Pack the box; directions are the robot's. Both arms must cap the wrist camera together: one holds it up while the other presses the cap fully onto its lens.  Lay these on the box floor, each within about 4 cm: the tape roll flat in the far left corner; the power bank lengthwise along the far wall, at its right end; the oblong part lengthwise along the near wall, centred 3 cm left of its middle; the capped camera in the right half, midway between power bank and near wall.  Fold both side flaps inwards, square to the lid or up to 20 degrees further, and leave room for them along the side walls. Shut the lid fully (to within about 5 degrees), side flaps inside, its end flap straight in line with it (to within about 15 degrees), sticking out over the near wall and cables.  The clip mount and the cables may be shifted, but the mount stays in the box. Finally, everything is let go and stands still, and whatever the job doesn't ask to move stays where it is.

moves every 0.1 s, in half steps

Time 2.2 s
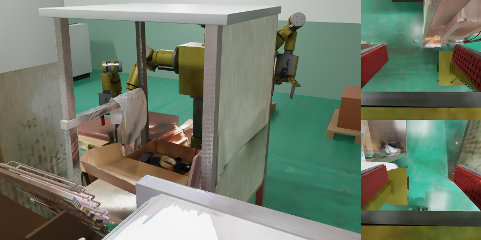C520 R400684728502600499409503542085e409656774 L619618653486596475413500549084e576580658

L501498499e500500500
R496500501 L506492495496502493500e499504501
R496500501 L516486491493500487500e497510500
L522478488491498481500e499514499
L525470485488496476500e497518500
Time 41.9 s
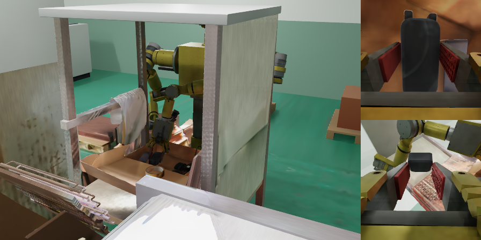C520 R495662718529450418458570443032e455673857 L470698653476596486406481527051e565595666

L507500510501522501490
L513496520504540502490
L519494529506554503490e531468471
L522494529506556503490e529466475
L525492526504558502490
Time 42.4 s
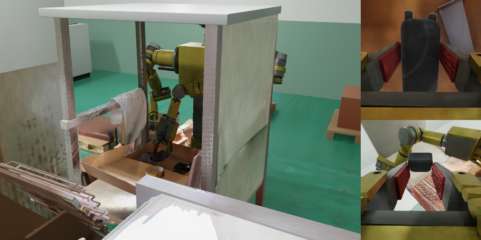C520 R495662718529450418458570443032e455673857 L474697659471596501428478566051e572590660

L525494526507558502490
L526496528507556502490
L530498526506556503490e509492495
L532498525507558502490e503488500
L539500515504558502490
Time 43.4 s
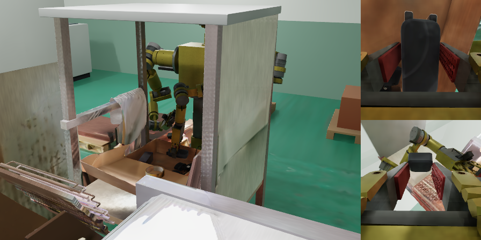C520 R495662718529450418458570443032e455673857 L496698672493593536534468589051e574596657

L539522513504546502490
L529538511503534500490
L517538506503518500490e482518516
L503536503e488510511
L501522499
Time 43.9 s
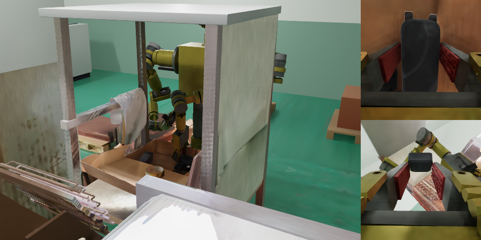C520 R495662718529450418458570443032e455673857 L502706674501592539551466579051e570601661

L501512501
L500506500
L500502500
L501500499500500500514
L501500499500500500514
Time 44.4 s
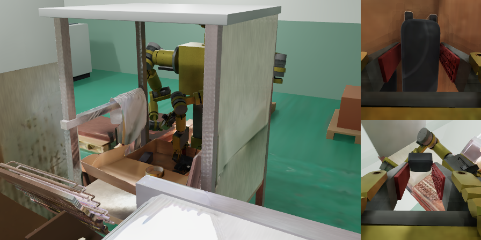C520 R495662718529450418458570443032e455673857 L502707674501592539551466579054e570602661

L500500500500500500513
L500500500500500500507
hold
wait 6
L497488497
L496478493
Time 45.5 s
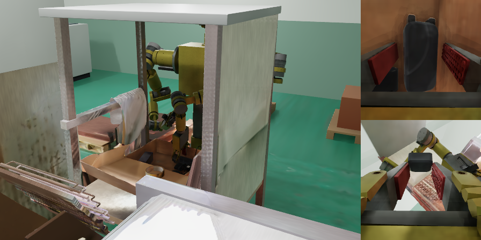C520 R495662718529450418458570443032e455673857 L502706673500592539551467579062e570601661

L488448484
L481422477
L461436482498472504521
L445458494498446507521e535430470
L451472497498444507516
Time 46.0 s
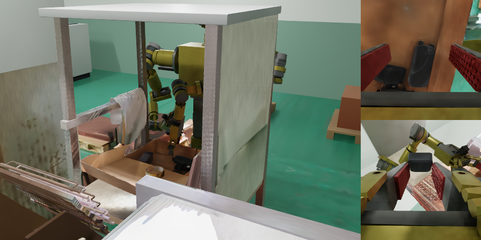C520 R495662718529450418458570443032e455673857 L491691670487592537529468590080e573590659

L453482497498442507505
L455486501500442506500
L455488499500442506500
L458490499498442507500
L461490496498442507500
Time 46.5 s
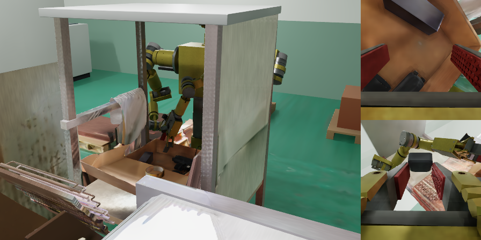C520 R495662718529450418458570443032e455673857 L477687670462590522475467591082e577573660

L468494495497444506500
L468494492497444506500e468438563
L473496489497444506500e464448570
L473496489498442507500
L479500487497444506500
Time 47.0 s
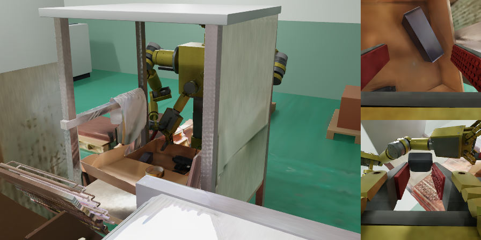C520 R495662718529450418458570443032e455673857 L469686667451587497433465565082e570561673

L473500489498436507500
L468498492498430510500
L464494490498426513500e481582474
L469494493498442510500e482578478
L481500506501472504500
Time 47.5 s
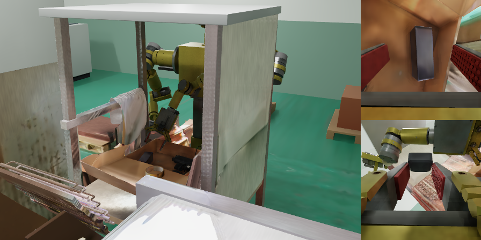C520 R495662718529450418458570443032e455673857 L464686665455585473412461526082e567573669

L494502503501488501500
L498502504
hold
hold
L496508501500500500480
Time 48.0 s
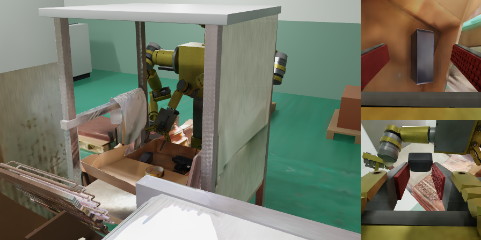C520 R495662718529450418458570443032e455673857 L464687664456585470410461521079e566577669

L491514503501500501480
L486526508500500503486
L481536509
L478544512501498501500
L480544511
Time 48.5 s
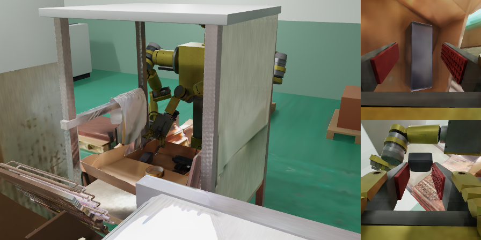C520 R495662718529450418458570443032e455673857 L459695665455584470411459520060e564592667

L483546511
L483546508
L487538509
L491528508
L494518505e501524504
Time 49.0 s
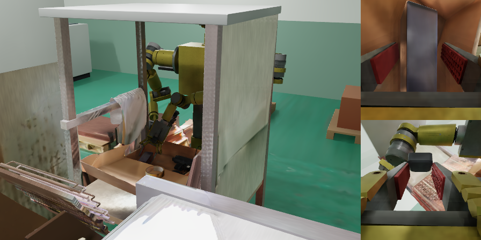C520 R495662718529450418458570443032e455673857 L455704667455584470411459520060e564610668

L497512503e501512501
L499506501e501498499
Le500490497
L500500500501500501460e500488497
L500500500501500501460e500486497
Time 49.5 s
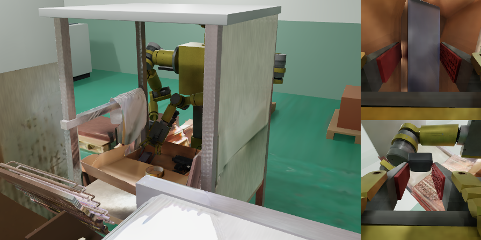C520 R495662718529450418458570443032e455673857 L454705666454584470411458519053e564612669

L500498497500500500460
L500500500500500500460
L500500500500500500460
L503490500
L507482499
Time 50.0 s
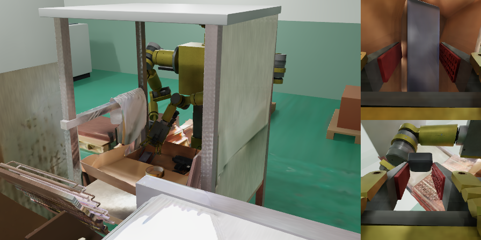C520 R495662718529450418458570443032e455673857 L455704667454584471411459519052e564610668

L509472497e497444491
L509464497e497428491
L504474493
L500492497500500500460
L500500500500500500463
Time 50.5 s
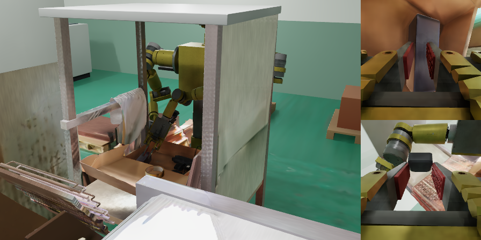C520 R495662718529450418458570443032e455673857 L457699666455584470411459519009e564602667

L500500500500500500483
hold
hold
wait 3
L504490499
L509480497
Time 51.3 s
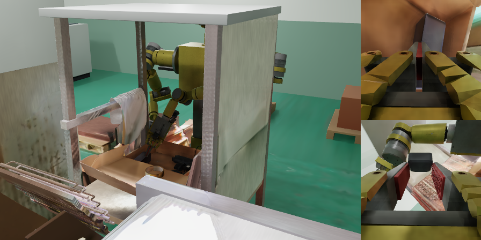C520 R495662718529450418458570443032e455673857 L457697666454584471411459520000e565600666

L518474508502516496540
L526470519500532492540e523426478
L529478525502544490540e522420482
L529488528502552487533
L527494529503550486520
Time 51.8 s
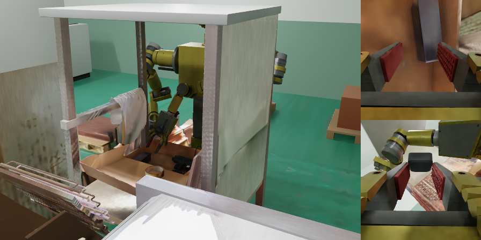C520 R495662718529450418458570443032e455673857 L465693674456589490422467553053e570587661

L526494533503552486511e509470497
L519496529502538490500e500468506
L511494512500520494500
L505498506500510497500
hold
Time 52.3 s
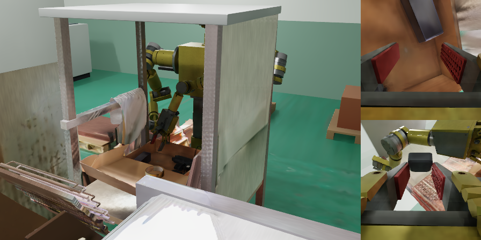C520 R495662718529450418458570443032e455673857 L468692679461592502436471571059e571583661

hold
hold
L496512501500498500488
L494522503501498499488
L491542508501498499491
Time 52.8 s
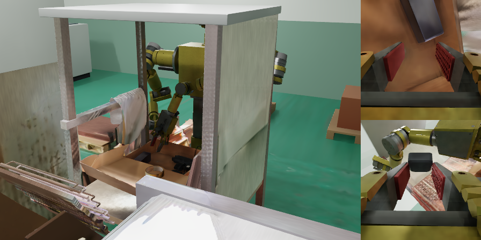C520 R495662718529450418458570443032e455673857 L467695680461592502435471570045e570586662

L484560509501494499500e469528526
L488556511e472526526
L493546510
L496528493
L498514477501504499500
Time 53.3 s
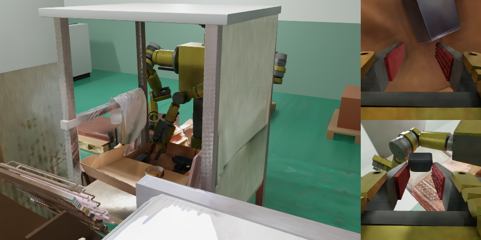C520 R495662718529450418458570443032e455673857 L464707681462592502434471569044e566592665

L502504470500508500500
L508502471500508500500
L510500466500508500500
L510500466500508500500
L509494475500506500500
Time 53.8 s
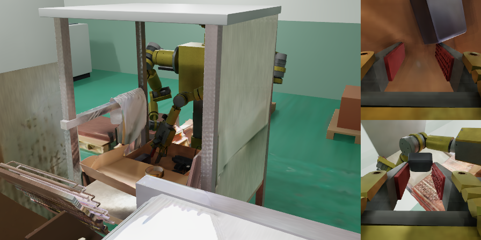C520 R495662718529450418458570443032e455673857 L466707672462592505440471575045e569594662

L509488483501504499500
L499452487500496503539
L488418490500488506539
L466422469495470513528e494424517
L445440450492450518510e479430533
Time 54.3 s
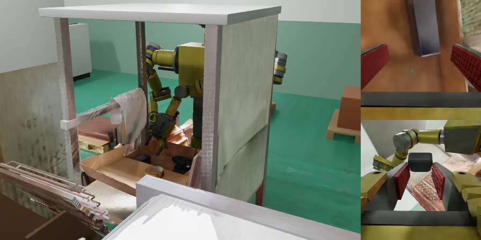C520 R495662718529450418458570443032e455673857 L461692665455589497429467562082e571584661

L462460456493464512500
L473474474495478510500
L488490487498488504500
hold
hold
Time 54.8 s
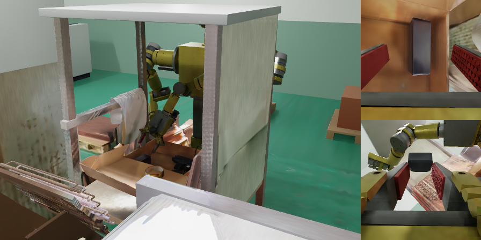C520 R495662718529450418458570443032e455673857 L456687661451587488422464551082e568579665

hold
L500506503499500499480
L498512504499500499480
L496524507500500497486
L494534511
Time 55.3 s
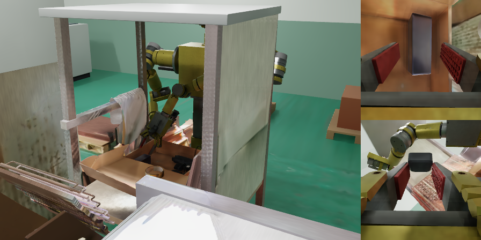C520 R495662718529450418458570443032e455673857 L455691662453587487422465552059e566582667

L494538514e492544500
L494538511499502499500e495554494
L497530511
L497518508
L498508504
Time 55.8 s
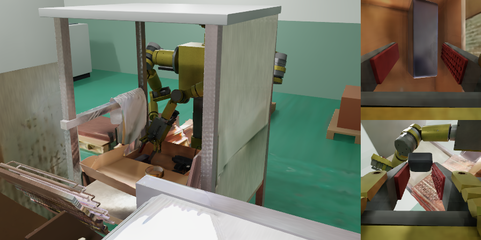C520 R495662718529450418458570443032e455673857 L455698664453588487422467553060e565590666

hold
hold
hold
L499502501
L494504503
L493512507500498497500
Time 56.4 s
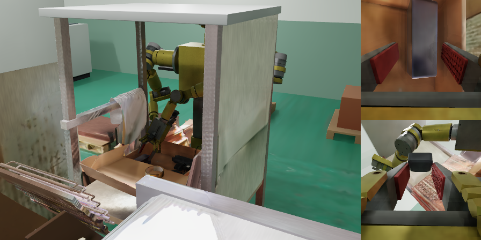C520 R495662718529450418458570443032e455673857 L454699664454588486422467553060e565593667

L491518508
L491524511
L493526507
L494524505
L497520506
